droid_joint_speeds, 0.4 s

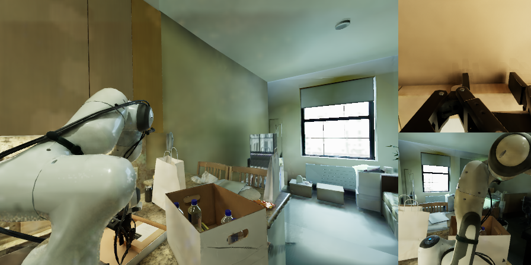R joints 40 45 8 -122 -30 167 68, 329 417 20, 1 1 -100, -13 99 1, 53. Camera -80 -375 574, 80 60 0, 60 -80 -2

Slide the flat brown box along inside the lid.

[-0.01, 0.00, 0.00, 0.00, -0.01, 0.00, -0.01, 0.40]
